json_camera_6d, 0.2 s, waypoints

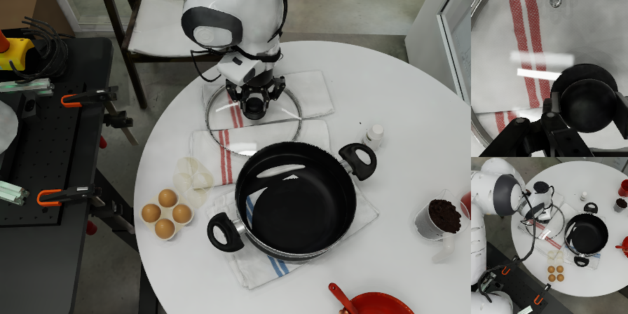R 46 -124 859, 1 47 88, 100 -3 0, 46. Camera 765, -2 -46 -89
{"arm": {"position": [0.046, -0.124, 0.859], "rotation": [-0.031, -0.884, 0.467, 0.999, -0.033, 0.005], "gripper": 0.046}}

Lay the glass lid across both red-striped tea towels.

{"arm": {"position": [0.051, -0.124, 0.862], "rotation": [-0.032, -0.887, 0.460, 0.999, -0.038, -0.003], "gripper": 0.006}}
